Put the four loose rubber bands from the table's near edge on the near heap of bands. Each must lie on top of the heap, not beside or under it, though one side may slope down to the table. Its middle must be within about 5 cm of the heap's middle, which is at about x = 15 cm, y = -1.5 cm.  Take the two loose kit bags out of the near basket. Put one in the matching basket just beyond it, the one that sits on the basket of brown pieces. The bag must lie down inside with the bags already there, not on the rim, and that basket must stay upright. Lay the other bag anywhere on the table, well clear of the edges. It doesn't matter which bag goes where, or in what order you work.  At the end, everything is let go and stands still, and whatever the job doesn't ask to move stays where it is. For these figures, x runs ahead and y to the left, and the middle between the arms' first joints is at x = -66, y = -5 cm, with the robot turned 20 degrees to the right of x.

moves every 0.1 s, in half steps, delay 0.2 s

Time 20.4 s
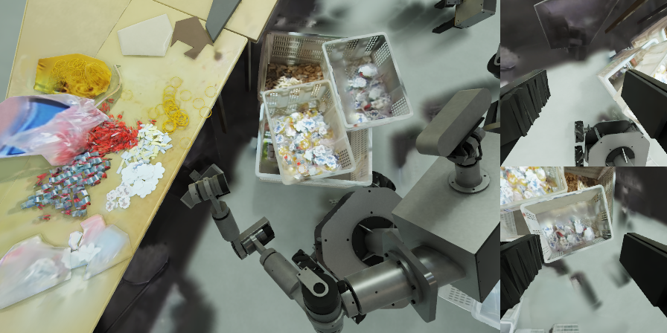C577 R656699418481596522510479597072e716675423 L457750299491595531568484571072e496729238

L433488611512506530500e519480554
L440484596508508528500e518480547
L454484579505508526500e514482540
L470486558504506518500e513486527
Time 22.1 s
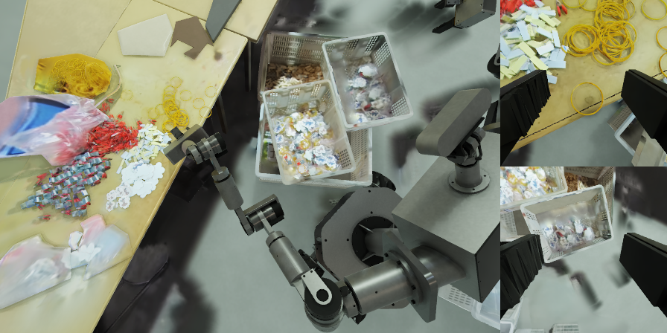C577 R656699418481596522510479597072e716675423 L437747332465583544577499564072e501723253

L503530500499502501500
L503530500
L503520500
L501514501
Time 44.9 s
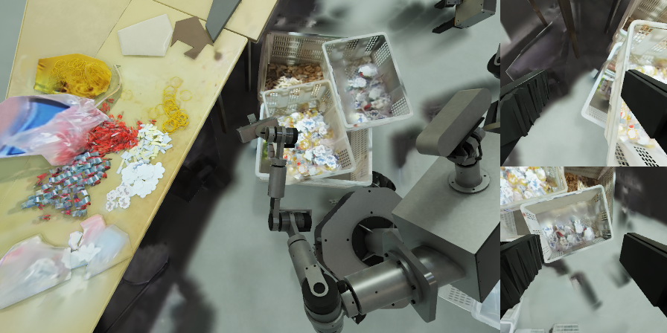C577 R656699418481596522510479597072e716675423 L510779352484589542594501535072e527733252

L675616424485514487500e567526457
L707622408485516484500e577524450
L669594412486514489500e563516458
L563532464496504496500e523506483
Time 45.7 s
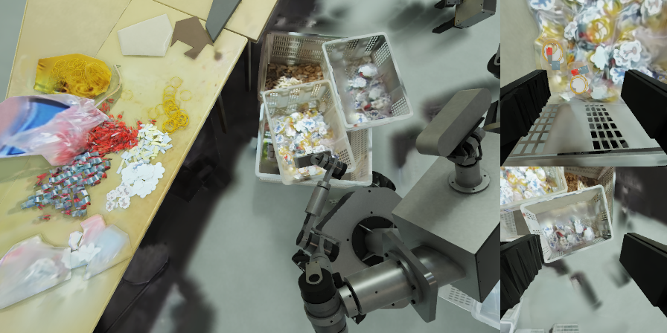C577 R656699418481596522510479597072e716675423 L566817329502596527598492520072e548742240

hold
L500508500e501498501
L504532499e504498504
L506560497497502500500e507496507
L506582492e511494511
L504590487e513494510
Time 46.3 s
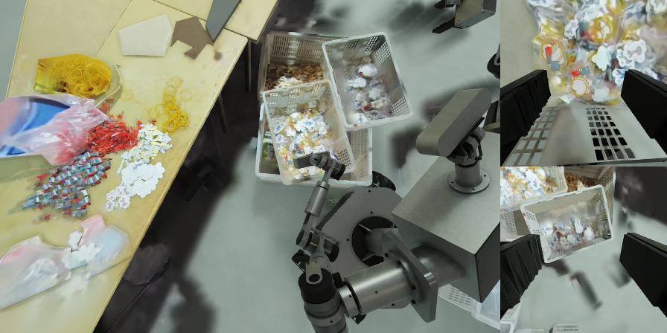C577 R656699418481596522510479597072e716675423 L566824329502596527597492521072e548741240

L499590479e514494509
L496582473e511494509
L495564474497502500500e508494509
L494538483e507496507
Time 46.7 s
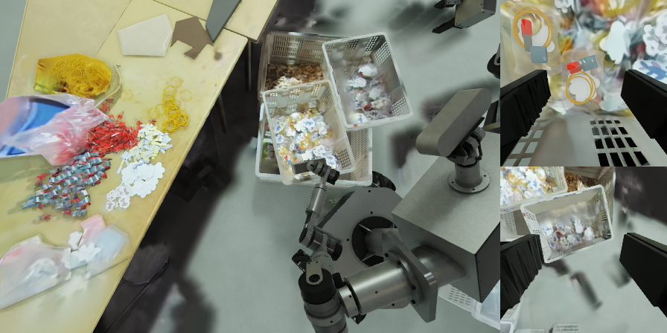C577 R656699418481596522510479597072e716675423 L567843325502596526598492520072e551740242

L499512496e504498504
hold
hold
hold
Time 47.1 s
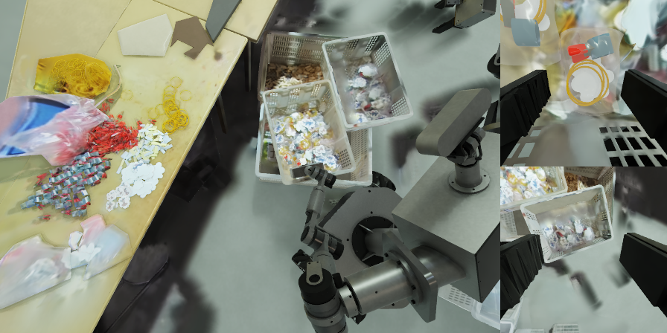C577 R656699418481596522510479597072e716675423 L566847323503597525598492520072e552740243

hold
L503502500
L504502499
L504502499
L503502500
L503504500
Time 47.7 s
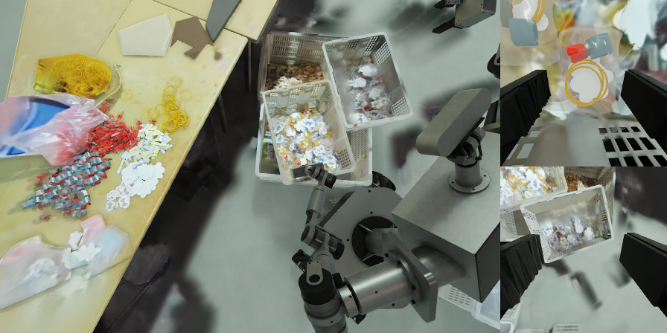C577 R656699418481596522510479597072e716675423 L567848323503597525598492519072e552740243

hold
L501502499e487496507
L500504500e486496508
L494506500
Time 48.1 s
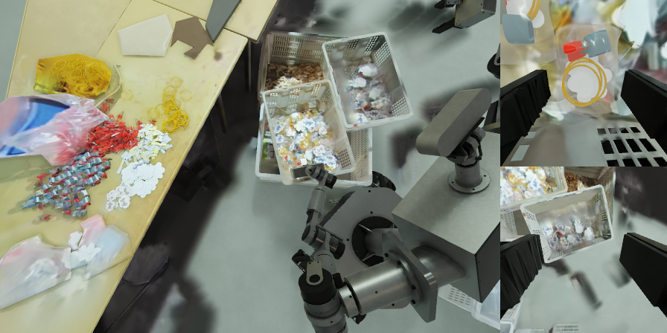C577 R656699418481596522510479597072e716675423 L568848323503597525598491520072e552739243

L497504500
L500504500
hold
L500504500
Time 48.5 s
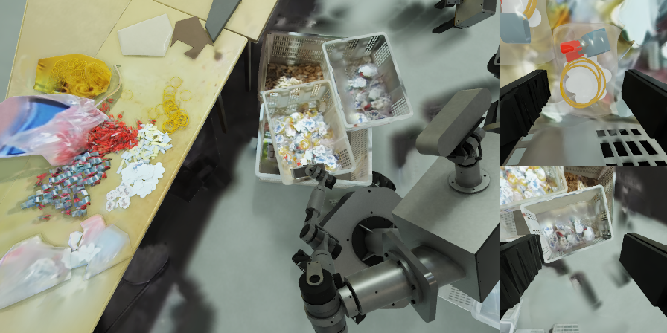C577 R656699418481596522510479597072e716675423 L567849323503597525598492519072e551739244

L500504500
L500504500
L500504500e491496508
L500500500
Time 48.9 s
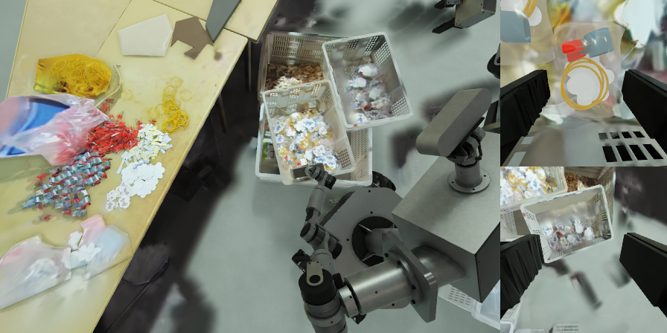C577 R656699418481596522510479597072e716675423 L567850323502597525598492519072e551738245

L500500500
hold
hold
L500500500499498499495
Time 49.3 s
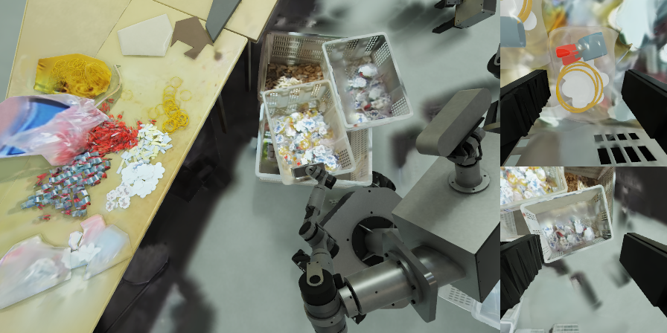C577 R656699418481596522510479597072e716675423 L568850324503596526598492519072e550738246

L500502500499498499495
L500502500500500500492
L500502500500500500492
L500502500500500500492
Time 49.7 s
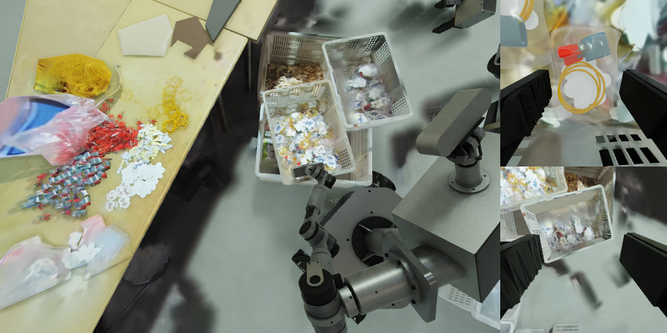C577 R656699418481596522510479597072e716675423 L567850324503597526598492519064e551738246

L499502499500500500492
L500494500500500500492
L500488500500500500492
L500446503500500500495
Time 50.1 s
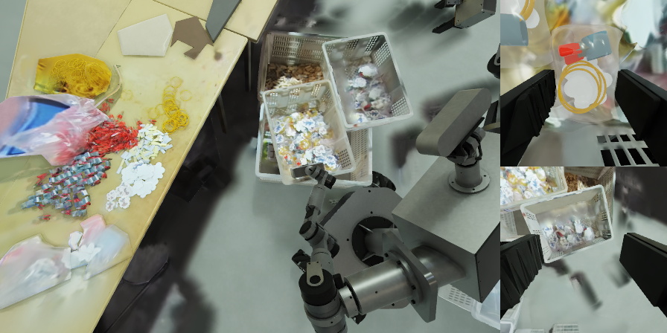C577 R656699418481596522510479597072e716675423 L568849324503597526598492519058e549738245

L497404506500500500506e431518473
L497390508e434510481
L494390508
L491390506
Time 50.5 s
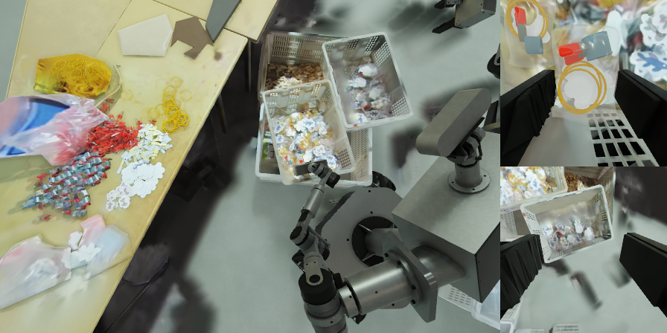C577 R656699418481596522510479597072e716675423 L568833324503597525598492519058e541741242

L483392500
L482392498
L483392497
L492438500
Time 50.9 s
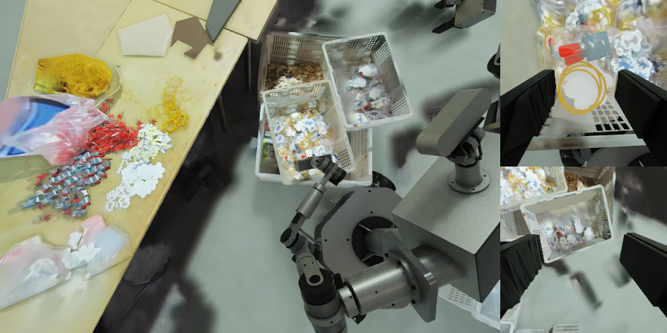C577 R656699418481596522510479597072e716675423 L565809324503597525598492519058e534741241

L499484504
hold
hold
L483500503e490498501
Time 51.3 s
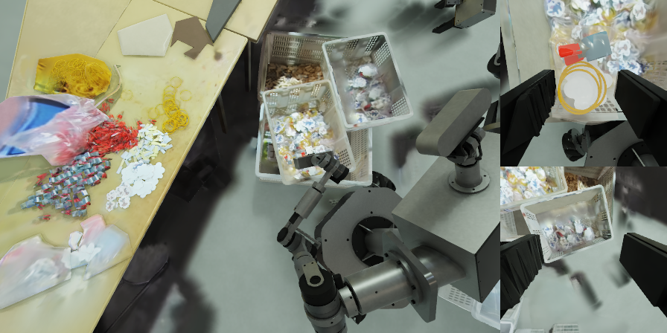C577 R656699418481596522510479597072e716675423 L564801324503597526598492520058e530740242

L439492512499496507500e463488511
L378478522497492514500e431474523
L322456530497488517500e399458529
L279432529496484521500e378438527
L251400523497478523500e365418523
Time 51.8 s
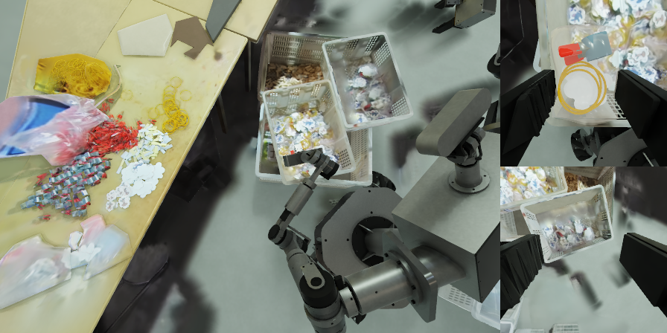C577 R656699418481596522510479597072e716675423 L541797327495597523597499524058e518734245

L240370506498474518500e360400509
L243348487500470514500e364388490
L260332464503468511500e376382474
L288328445504468507500e393384457
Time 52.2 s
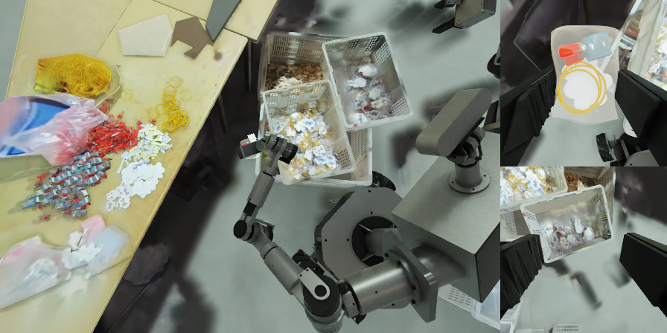C577 R656699418481596522510479597072e716675423 L488772328478596518590513541058e491715246

L322336431507470501500e411394444
L358354424510472499500e430410437
L395382427510478496500e448428439
L430414440509484494500e468450450
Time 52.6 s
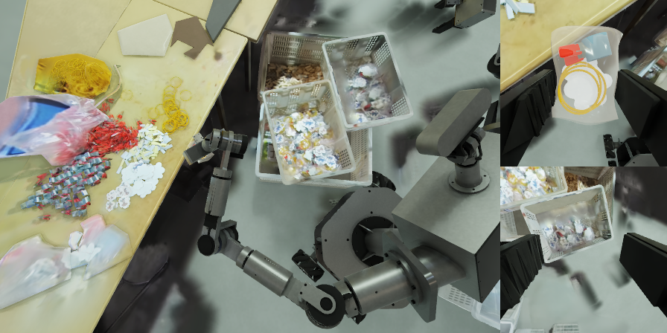C577 R656699418481596522510479597072e716675423 L450738313473595516579512560058e472695237

L461450463506490497500e482472470
L485480487e493488490
L496496499
hold
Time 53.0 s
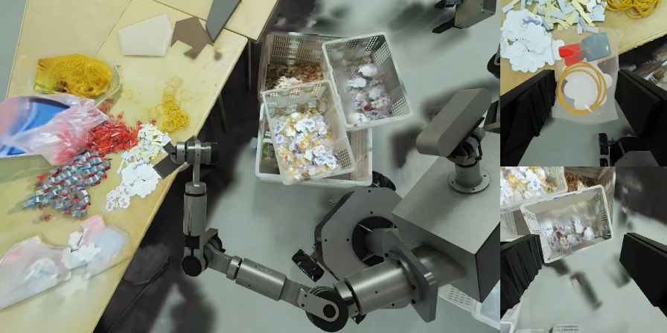C577 R656699418481596522510479597072e716675423 L440726305474595518574508566058e466686229

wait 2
L490500499501496499500e500502497
L456504495509488497500e497508486
L411510484517478500500e495516469
L367516459523468500500e493522453
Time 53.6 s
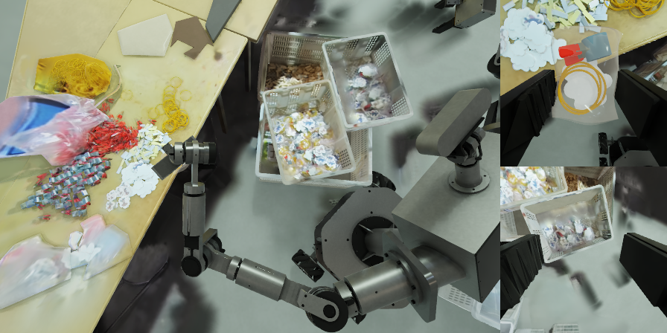C577 R656699418481596522510479597072e716675423 L437727305474595520572505569058e466687227

L329524426524460502500e495526443
L300530385523454506500e495526435
L289538337520450511500e496522428
L292542292513446516500e499520422
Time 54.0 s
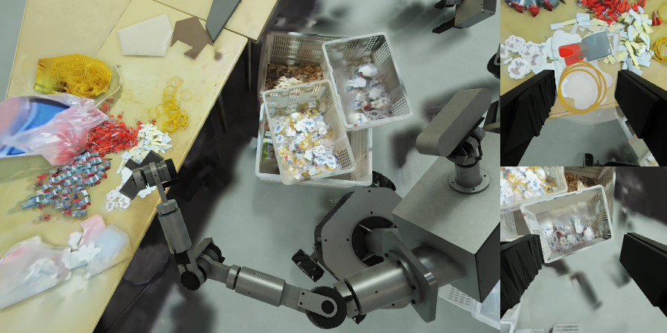C577 R656699418481596522510479597072e716675423 L401731291465589528550493586058e465692217

L312546252506448517500e502514425
L344544233500452517500e503510426
L382542232496458516500e505504431
L419536252491464514500e505500439
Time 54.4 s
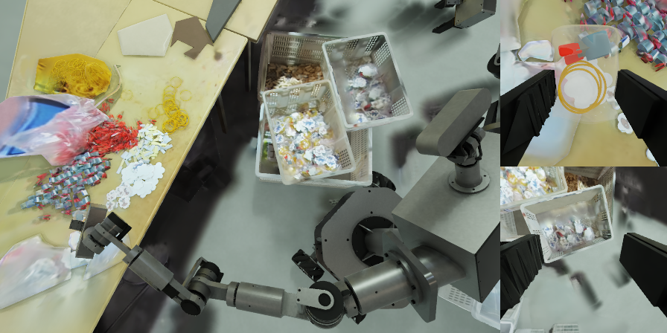C577 R656699418481596522510479597072e716675423 L360739241445582516516492598057e465695202

L449528286490470510500e506498452
L473520341493480507500e505496465
L488510408496490504500e503498477
L496504465e501500493
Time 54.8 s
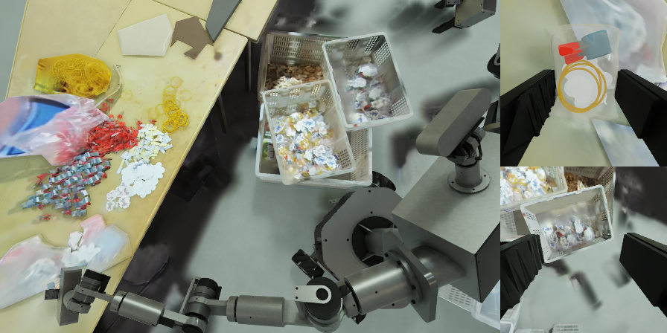C577 R656699418481596522510479597072e716675423 L347745196436577498495498600057e466695192

L500500494
hold
hold
hold
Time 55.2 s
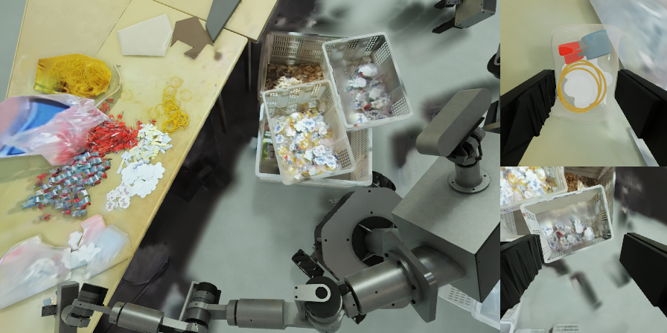C577 R656699418481596522510479597072e716675423 L347746192436576496494499600057e466695190

hold
L499512501
L499524501
L500530500
L500530500
